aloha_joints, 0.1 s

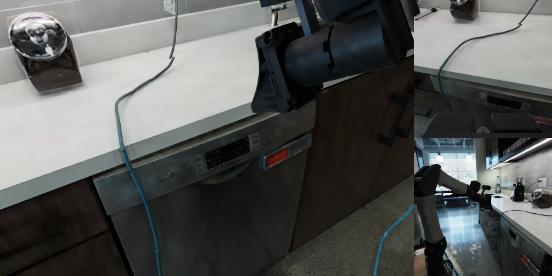R joints 22 86 63 -8 29 18, 421 95 97, 88 -17 -45, -20 -98 -2, 0. Camera 255 433 298, 52 -65 -56, -81 -58 -8
[0.391, 1.509, 1.098, -0.135, 0.514, 0.312, 0.00]

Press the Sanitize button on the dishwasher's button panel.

[0.436, 1.660, 1.025, 0.023, 0.641, 0.376, 0.00]
